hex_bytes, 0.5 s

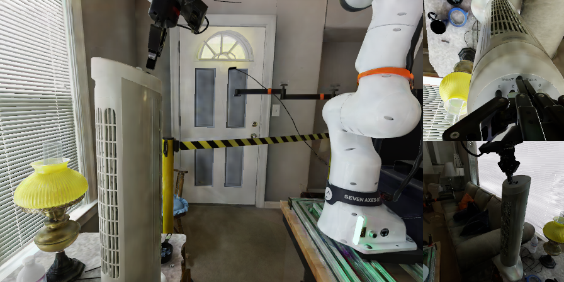R -160 -110 571, -28 96 -5, 17 -1 -99, 0. Camera 634, 0 16 99, 100 0 0

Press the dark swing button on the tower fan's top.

82C7F988B800800800FF0
